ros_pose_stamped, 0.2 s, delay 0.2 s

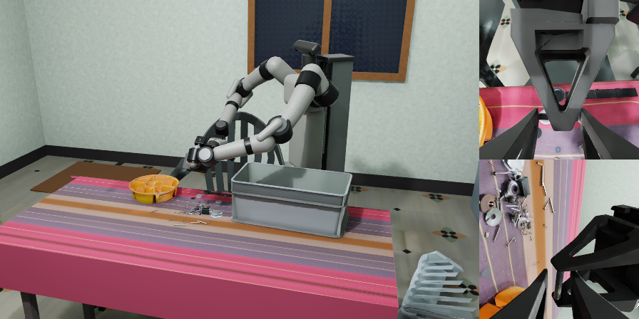R 446 -19 151, 54 70 -46, 24 39 89, 20. L 454 -13 153, -47 -67 -58, -80 59 -4, 37. Camera 900 1706 835, -31 -89 -34, -94 33 0
right_pose: {position: {x: 0.4456, y: -0.0194, z: 0.1511}, orientation: {x: 0.254, y: 0.815, z: 0.488, w: 0.181}}
right_gripper: {position: 0.0197}
left_pose: {position: {x: 0.4537, y: -0.0127, z: 0.1531}, orientation: {x: 0.390, y: -0.797, z: 0.225, w: 0.402}}
left_gripper: {position: 0.0369}

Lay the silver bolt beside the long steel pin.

right_pose: {position: {x: 0.4472, y: -0.0195, z: 0.1502}, orientation: {x: 0.253, y: 0.815, z: 0.489, w: 0.182}}
right_gripper: {position: 0.0000}
left_pose: {position: {x: 0.4537, y: -0.0126, z: 0.1526}, orientation: {x: 0.390, y: -0.798, z: 0.226, w: 0.400}}
left_gripper: {position: 0.0000}
